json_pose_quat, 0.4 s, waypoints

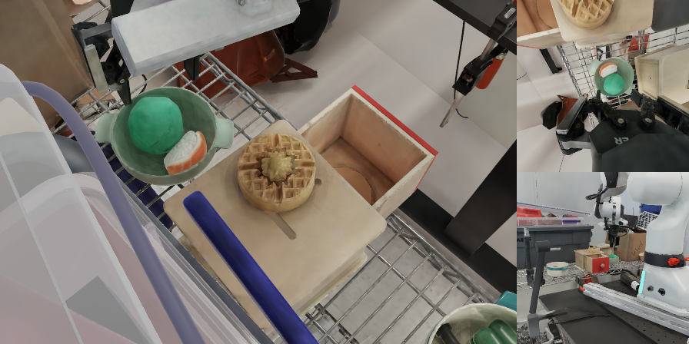R 736 -292 115, 13 -6 -99, 97 -20 13, 71. Camera 877 25 569, -29 -34 -89, -74 67 -1
{"arm": {"position": [0.736, -0.292, 0.115], "rotation": [0.062, 0.773, 0.631, 0.031], "gripper": 0.071}}

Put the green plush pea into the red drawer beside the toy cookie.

{"arm": {"position": [0.748, -0.295, 0.035], "rotation": [0.064, 0.739, 0.670, 0.032]}}
